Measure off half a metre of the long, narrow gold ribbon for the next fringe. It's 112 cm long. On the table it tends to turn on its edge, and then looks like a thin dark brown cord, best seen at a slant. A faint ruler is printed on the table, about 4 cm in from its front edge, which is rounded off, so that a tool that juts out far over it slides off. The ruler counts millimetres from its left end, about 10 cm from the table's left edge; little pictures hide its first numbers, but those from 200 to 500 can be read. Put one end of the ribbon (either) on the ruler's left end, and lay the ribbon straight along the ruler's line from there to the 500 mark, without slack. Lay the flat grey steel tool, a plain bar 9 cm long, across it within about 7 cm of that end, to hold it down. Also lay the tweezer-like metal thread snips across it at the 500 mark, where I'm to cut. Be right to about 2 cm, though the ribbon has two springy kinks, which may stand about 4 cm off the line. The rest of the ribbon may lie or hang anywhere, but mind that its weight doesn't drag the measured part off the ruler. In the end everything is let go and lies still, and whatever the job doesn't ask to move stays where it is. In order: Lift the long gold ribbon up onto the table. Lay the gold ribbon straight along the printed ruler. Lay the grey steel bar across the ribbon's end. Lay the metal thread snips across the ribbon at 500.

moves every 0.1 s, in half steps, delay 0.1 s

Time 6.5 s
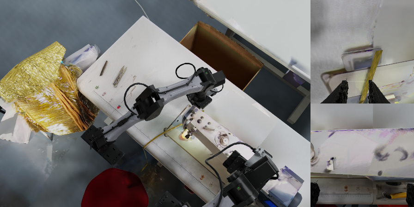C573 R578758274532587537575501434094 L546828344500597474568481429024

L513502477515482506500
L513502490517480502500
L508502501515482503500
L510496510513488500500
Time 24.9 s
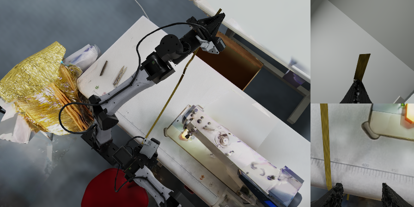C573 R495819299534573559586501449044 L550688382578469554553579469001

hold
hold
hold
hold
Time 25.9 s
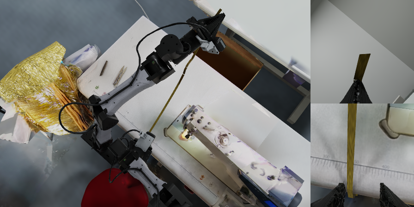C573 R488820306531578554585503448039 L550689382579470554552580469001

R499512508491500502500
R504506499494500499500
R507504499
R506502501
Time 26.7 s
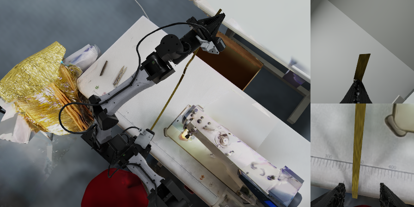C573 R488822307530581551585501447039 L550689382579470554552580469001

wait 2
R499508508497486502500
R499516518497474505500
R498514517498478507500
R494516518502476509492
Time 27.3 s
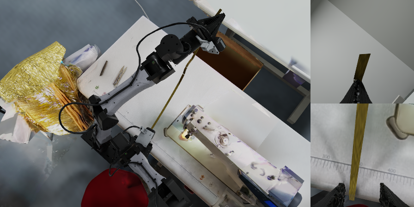C573 R490824308527583549589498454037 L550689382579470554552580469001

R486508521504476512492
R487508523506478513495
R488500520507484512500
R486498518510488510500
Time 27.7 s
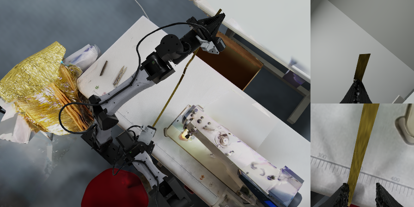C573 R490827310522585548592498461031 L550689382579470554552580469001

R488500517510492510500
R492504516509496508500
R496506518509498508500
R496506514508500507500
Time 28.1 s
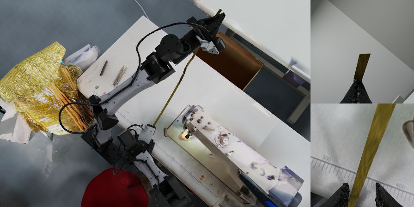C573 R489827312519584550593500464031 L550689382579470554552580469001

R495506509508500507500
R494508505507500505469
R495508504507500505469
R495508504505500503489
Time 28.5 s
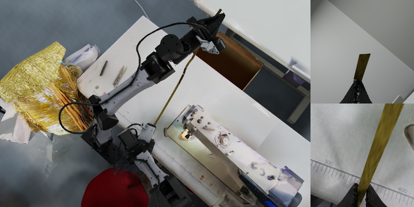C573 R489827312519584551593501464001 L550689382579470554552580469001

R497508502504500505500
R495504504
R495502504
R497500502
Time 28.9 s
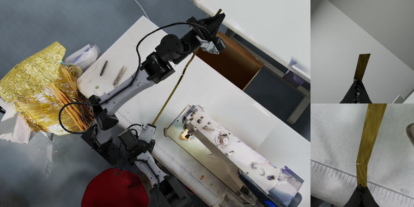C573 R489828313518583552593503464001 L550689382579470554552580469001

hold
hold
hold
hold
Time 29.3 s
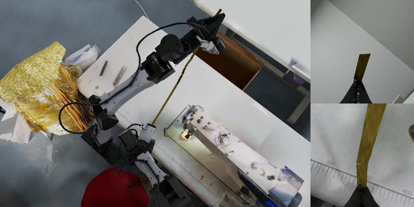C573 R489828313517583553593504464001 L550689382579470554552580469001

hold
hold
hold
hold
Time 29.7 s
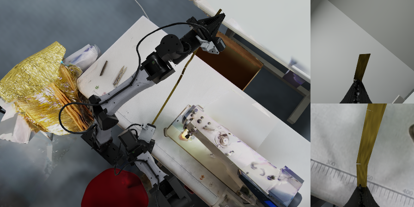C573 R489828313517583552593504464001 L550689382579470554552580469001

hold
hold
hold
hold
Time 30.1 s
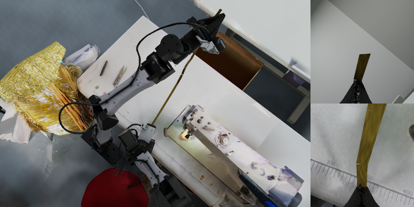C573 R489828313517583552593504464001 L550689382579470554552580469001

hold
hold
hold
hold
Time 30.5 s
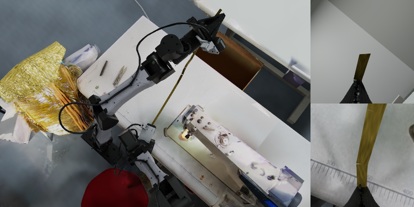C573 R489828313517583552593504464001 L550689382579470554552580469001

hold
hold
hold
hold
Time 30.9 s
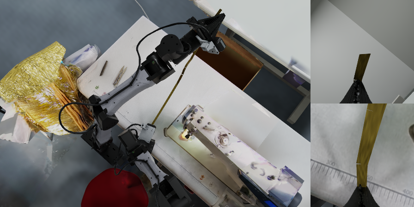C573 R489828313517583552593504464001 L550689382579470554552580469001

hold
hold
hold
hold
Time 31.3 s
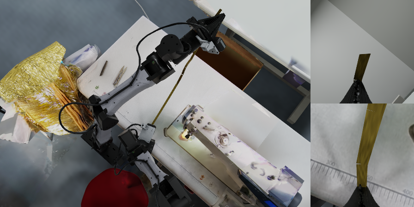C573 R489828313517583552593504464001 L550689382579470554552580469001

hold
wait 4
R511498491498494497499 L475502517489490496499
R524496481493488495499 L450508534480478491499
R522496483493488498499 L448506534480478491499
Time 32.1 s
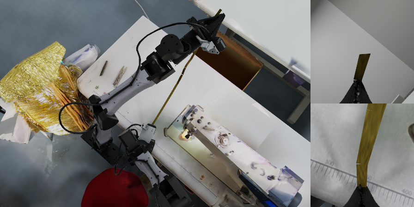C573 R491828311517584551594503465001 L548692384577472558553579468001

R525494480492484496499 L427500537473472486499
R525494477489480496499 L413496538472468481499
R519494479491482495499 L425498531474472483499
R521492478489482496499 L421506535472468481499
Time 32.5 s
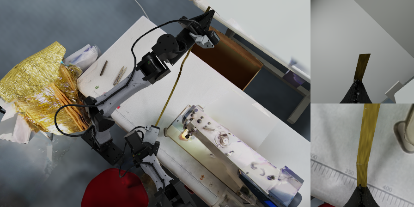C573 R496828308515586549596499471001 L539692389567475570561573468001

R521494475489480496499 L419516536469466481499
R518494478490482497499 L434520532472472484499
R520494477489480496499 L425522534471468482499
R520494477489478496499 L416524533471466480499
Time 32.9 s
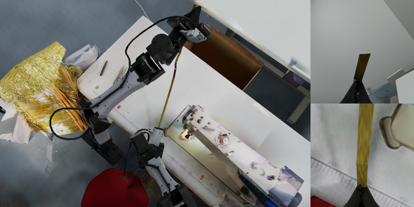C573 R500827305514588545597496478001 L530696394555481582569566469001

R517494479490482497499 L427522524475470481499
R521494475489480496499 L422524524474468480499
R520494474489478496499 L417528525473466478499
R517496476490480497499 L428526519475472481499
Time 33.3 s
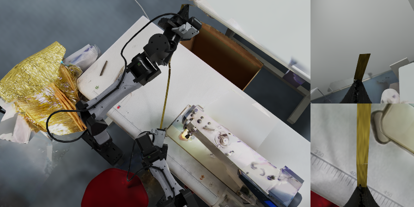C573 R504827302513590542599493484001 L521700397543487589576559472001

R519496475489480496499 L422532521474468480499
R520496474488478497499 L418538519473466478499
R518496478490482497499 L429536513477470480499
R520496474488480497499 L423542512477468480499
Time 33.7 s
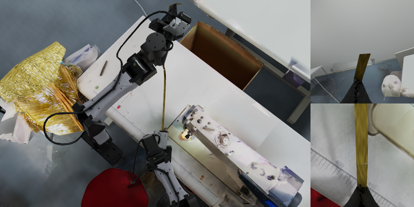C573 R509826299512592538599490492001 L510706400527496596584549478001

R522496473488478497499 L420546512475466479499
R519496475489480499499 L428538509477470480499
R520496474488478497499 L424542507477468480499
R519496472488476497499 L421550504475466479499
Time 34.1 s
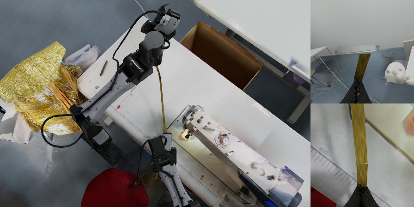C573 R513825295511593534599488500001 L501713402514506599590541485001

R517498474488478497499 L429544500479470481499
R520498471488478497499 L425550498478468479499
R520498471488478497499 L422556498475466479499
R519498472489480499499 L429552498479468481499
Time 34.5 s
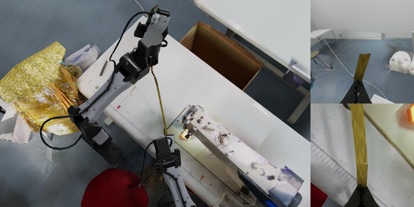C573 R517825292511595530599486507001 L493720403503515599594534492001

R519498472488478497499 L427558494478466482499
R520498471486476498499 L424560488477466480499
R517498474487478500499 L429558488478468482499
R518498471486478498499 L425560486478466482499
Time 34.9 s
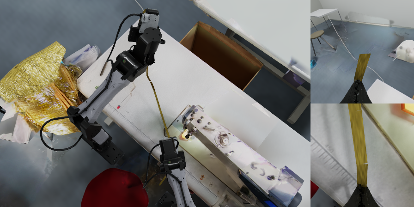C573 R523825288511596525597484516001 L484730403490528595597526503001

R519498469486476498499 L425564483478464482499
R518500471489478499499 L429560482479466483499
R519500469487478500499 L428564480479466483499
R519498469486476498499 L429570478478466485499
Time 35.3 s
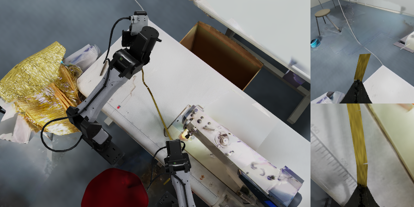C573 R528824285512597521596483524001 L475738402479539590597518514001

R516498472487478500499 L434570478477468487499
R516498472487476500499 L436572474476468486499
R518498471487476500499 L439576472475468484499
R516500472487478500499 L446576474473472486499
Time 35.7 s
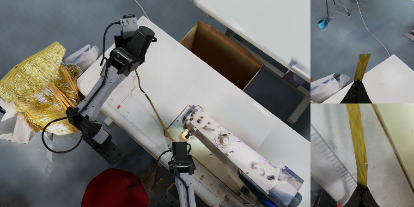C573 R532824281513598517593482532001 L465748400470550581595514527001

R516500469487478500499 L446580471472472487499
R516500469486476498499 L448584470470472485499
R516500472487478500499 L452582469470474488499
R516500472487478500499 L453584466468472489499
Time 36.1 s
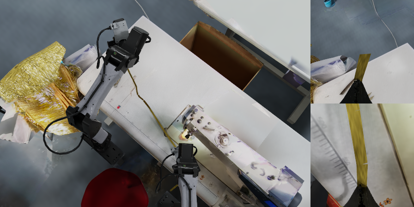C573 R536824278514598513590482539001 L459757397465561571592511536001

R518500471487478500499 L454586465468472489499
R514500473487478500499 L458584467470474491499
R514500473487478500499 L459588464465474492499
R516500472487478500499 L459588461464472490499
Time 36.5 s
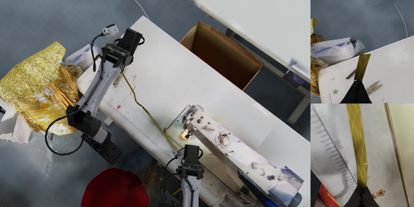C573 R540824275514599509587483547001 L452767393461571559588510546001

R514500473489480499499 L463582463465474492499
R516498472489480499499 L463590460461474493499
R516498472486478498499 L464594457461474493499
R517500474488482497499 L466586458462476494499
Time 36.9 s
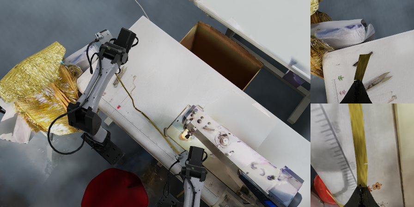C573 R543824272514599505583485554001 L446779389460582542582512556001

R517500474488480497499 L466586453459476494499
R522500473488480497499 L467586452459474494499
R520498474488482497499 L470580452461476495499
R520498474486482496499 L471584447458476495499
